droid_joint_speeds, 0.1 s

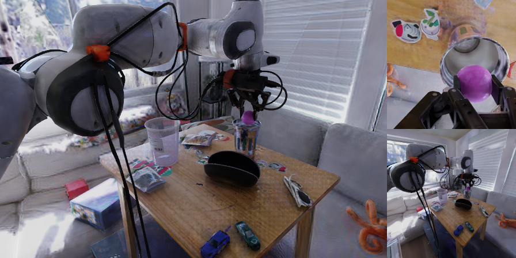R joints -10 38 10 -56 -4 105 -13, 785 -48 146, 21 4 -98, -19 98 0, 43. Camera 125 -460 415, 64 66 -38, 71 -70 -2

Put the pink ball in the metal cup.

[-0.02, -0.01, 0.00, -0.29, 0.00, 0.27, 0.00, 0.51]
